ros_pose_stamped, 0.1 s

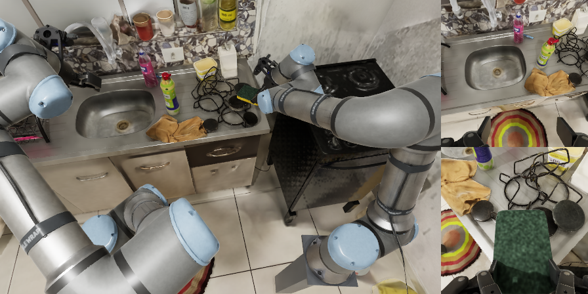R 627 -122 319, 22 41 -88, 87 -50 -2, 66. L 368 421 611, 47 2 -88, 1 -100 -1, 88. Camera -176 -10 1159, 54 3 -84, 4 -100 -2
right_pose: {position: {x: 0.6270, y: -0.1218, z: 0.3189}, orientation: {x: -0.840, y: -0.485, z: -0.205, w: 0.128}}
right_gripper: {position: 0.0655}
left_pose: {position: {x: 0.3682, y: 0.4207, z: 0.6111}, orientation: {x: -0.970, y: -0.005, z: -0.244, w: 0.007}}
left_gripper: {position: 0.0876}

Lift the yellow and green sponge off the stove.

right_pose: {position: {x: 0.5859, y: -0.0223, z: 0.3404}, orientation: {x: -0.739, y: -0.618, z: -0.202, w: 0.176}}
right_gripper: {position: 0.0260}
